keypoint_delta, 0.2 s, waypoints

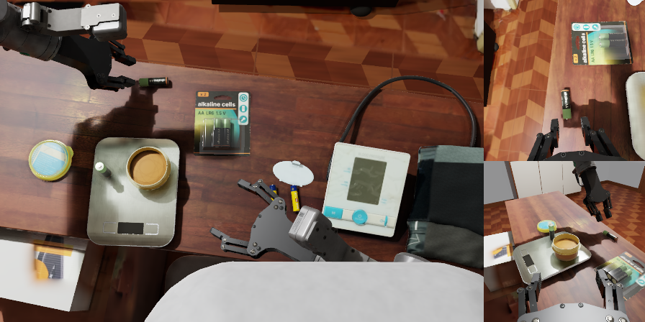R -14 767 123, -86 19 48, 49 0 87, 72. L -185 817 357, 62 79 2, 3 0 -100, 30. Camera 878, 0 97 25, 100 0 0

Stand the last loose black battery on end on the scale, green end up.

R500500500498500496502500504 L498500500499501506499501497
